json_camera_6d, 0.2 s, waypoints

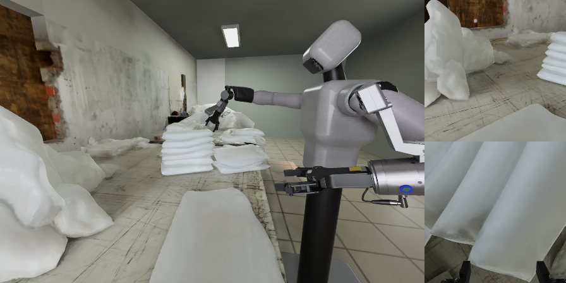R -13 -104 1248, -42 77 47, -69 -61 39, 70. L 161 82 375, -79 16 59, 57 -17 80, 70. Camera 426, 0 -98 -20
{"right": {"position": [-0.013, -0.104, 1.248], "rotation": [-0.588, 0.167, -0.791, -0.692, -0.611, 0.385], "gripper": 0.070}, "left": {"position": [0.161, 0.082, 0.375], "rotation": [-0.230, -0.972, -0.040, 0.569, -0.168, 0.805], "gripper": 0.070}}

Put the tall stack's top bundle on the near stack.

{"right": {"position": [-0.013, -0.082, 1.252], "rotation": [-0.586, 0.167, -0.793, -0.693, -0.610, 0.384], "gripper": 0.070}, "left": {"position": [0.161, 0.082, 0.375], "rotation": [-0.230, -0.972, -0.040, 0.569, -0.168, 0.805], "gripper": 0.070}}
